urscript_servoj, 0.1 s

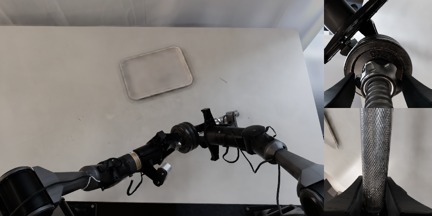R joints 14 90 -34 89 31 7, 265 -74 103, 30 65 -70, -80 -22 -55, 25. L joints -54 89 -20 10 -42 74, 218 -4 141, 49 -77 -40, -35 25 -90, 55. Camera -14 21 930, 41 1 -91, 1 -100 -1
servoj([0.2446, 1.5633, -0.5917, 1.5535, 0.5375, 0.1289]) # right
rq_move(192) # right
servoj([-0.9472, 1.5457, -0.3560, 0.1749, -0.7401, 1.2869]) # left
rq_move(114) # left

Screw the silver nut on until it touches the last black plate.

servoj([0.2400, 1.5525, -0.6028, 1.5566, 0.5469, 0.1326]) # right
rq_move(255) # right
servoj([-0.9554, 1.5506, -0.3664, 0.1454, -0.7303, 1.6231]) # left
rq_move(126) # left
